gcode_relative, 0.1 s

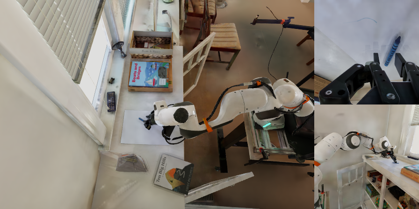R 857 192 27, 52 -23 -82, 39 92 -2, 30. Camera 763 595 1024, 4 -46 -89, -100 -9 1

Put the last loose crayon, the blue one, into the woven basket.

G91 G1 X0.6 Y0.0 Z-0.8
